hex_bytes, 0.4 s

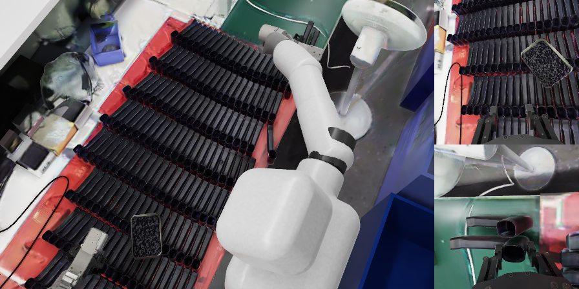R 314 1328 989, 52 77 37, -31 57 -76, 36. L -321 1122 203, 6 79 61, 87 26 -41, 42. Camera 1379, 0 91 41, 100 0 0

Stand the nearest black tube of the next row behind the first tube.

7FC81881B7F78057FD4EE8008008008008008006B3
